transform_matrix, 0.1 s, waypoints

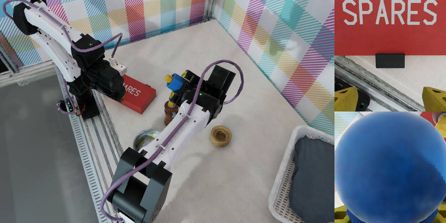R 294 33 250, -4 87 -49, -73 -35 -58, 50. L 105 212 104, 22 13 -97, 56 -83 1, 61. Camera 46 -413 865, 23 50 -83, 91 -42 0
right matrix: 0.678 -0.734 -0.038 0.294 -0.334 -0.354 0.873 0.033 -0.655 -0.579 -0.486 0.250; gripper: 0.050
left matrix: 0.801 0.558 0.216 0.105 0.542 -0.830 0.134 0.212 0.254 0.010 -0.967 0.104; gripper: 0.061

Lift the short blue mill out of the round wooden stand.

right matrix: 0.449 -0.841 -0.302 0.247 -0.315 -0.466 0.827 0.049 -0.836 -0.276 -0.474 0.228; gripper: 0.038
left matrix: 0.803 0.554 0.220 0.105 0.538 -0.833 0.133 0.212 0.257 0.012 -0.966 0.104; gripper: 0.062
